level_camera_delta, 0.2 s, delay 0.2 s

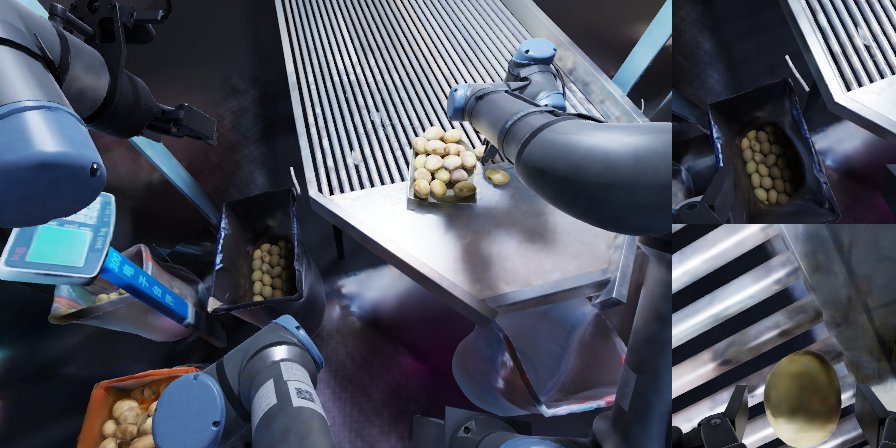R 395 734 641, 0 100 0, -29 0 -96, 66. L -253 337 350, 10 89 45, 99 -2 -17, 87. Camera 755, -6 87 49, 100 7 0

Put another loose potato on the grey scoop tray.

R500500499500501500459 L500500500500500500501
